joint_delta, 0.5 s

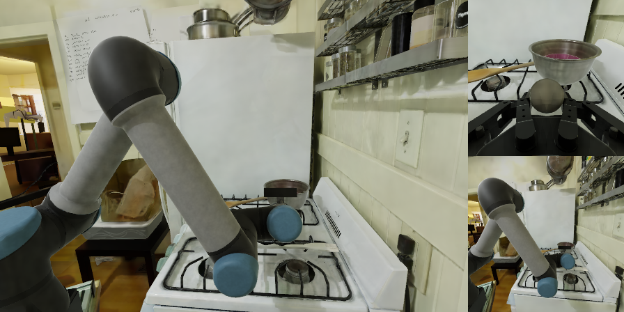R joints -196 -51 112 -157 -20 -84, 642 195 79, 29 89 -35, 95 -31 0, 40. Camera 372 -487 429, 18 96 -21, 98 -19 -4

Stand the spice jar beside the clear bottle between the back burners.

R556425459596268547460
